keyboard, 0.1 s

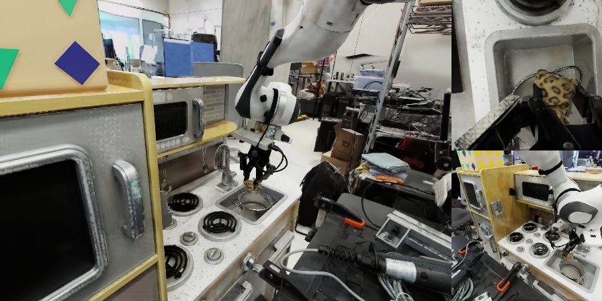R 104 392 704, -22 96 -16, -72 -5 69, 39. Camera 543, 2 36 93, 100 -5 0

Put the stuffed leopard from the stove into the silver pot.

> d4 f4 w4 l1 x38
